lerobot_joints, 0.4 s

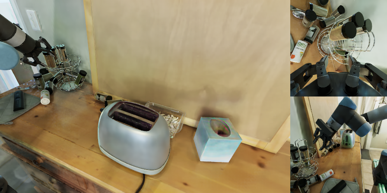R joints -180 -108 129 -151 -83 -78, 468 165 227, 63 12 -76, 77 -21 61, 51. Camera 35 -561 526, 75 34 -57, 44 -90 5
{"j1.pos": -179.8, "j2.pos": -107.9, "j3.pos": 129.3, "j4.pos": -151.3, "j5.pos": -83.3, "j6.pos": -77.7, "grip.pos": 60}

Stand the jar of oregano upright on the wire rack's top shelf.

{"j1.pos": -196.6, "j2.pos": -98.7, "j3.pos": 126.5, "j4.pos": -147.9, "j5.pos": -78.2, "j6.pos": -109.7, "grip.pos": 60}
